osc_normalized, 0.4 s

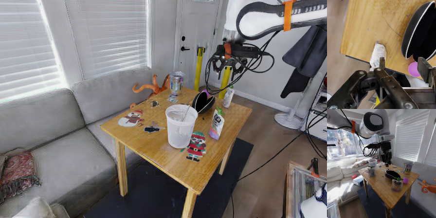R 502 -155 189, 2 -19 -98, 96 29 -4, 52. Camera 348 604 468, 46 -71 -53, -83 -55 2

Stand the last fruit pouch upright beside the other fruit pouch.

[-0.053, -0.261, -0.037, 0.122, 0.031, 0.054, -0.19]
